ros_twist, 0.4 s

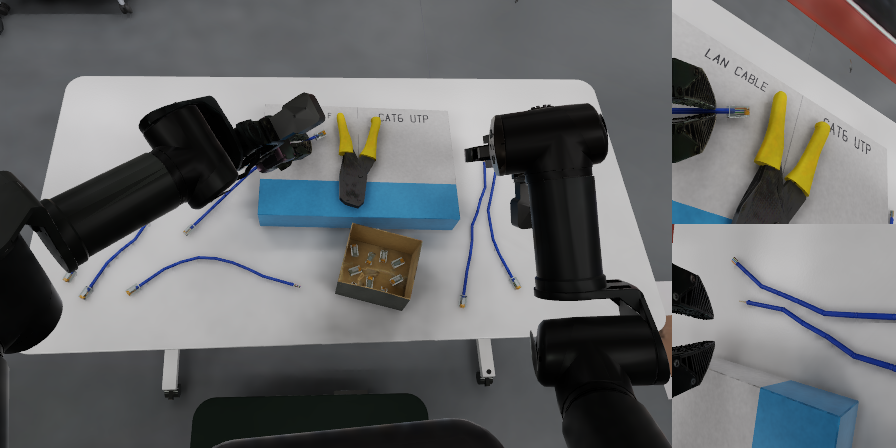R 617 -321 87, 47 -2 -88, -10 99 -7, 21. L 648 20 75, 54 -43 -73, -82 -46 -34, 4. Camera 131 20 862, 40 -7 -92, -2 -100 6

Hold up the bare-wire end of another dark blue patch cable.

right_twist: {linear: {x: -0.010, y: -0.043, z: -0.044}, angular: {x: 0.09, y: 0.07, z: -0.31}}
right_gripper: {position: 0.021}
left_twist: {linear: {x: 0.000, y: 0.000, z: 0.000}, angular: {x: 0.00, y: 0.00, z: 0.00}}
left_gripper: {position: 0.000}
